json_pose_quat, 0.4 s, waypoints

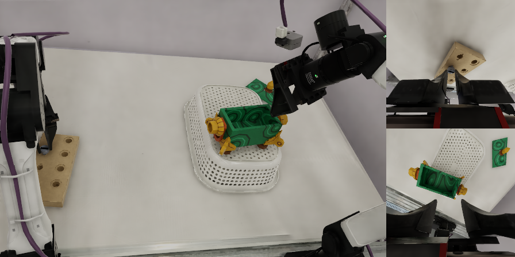R 279 -196 246, 49 29 -82, 51 -86 0, 67. L 326 337 46, -2 -2 -100, 37 -93 1, 20. Camera -249 190 731, 66 -24 -71, -15 -97 19
{"right": {"position": [0.279, -0.196, 0.246], "rotation": [0.081, -0.921, -0.251, -0.286], "gripper": 0.067}, "left": {"position": [0.326, 0.337, 0.046], "rotation": [0.008, 0.982, 0.186, -0.010], "gripper": 0.020}}

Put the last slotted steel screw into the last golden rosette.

{"left": {"position": [0.327, 0.230, 0.122], "rotation": [0.269, 0.951, 0.135, 0.069], "gripper": 0.000}}
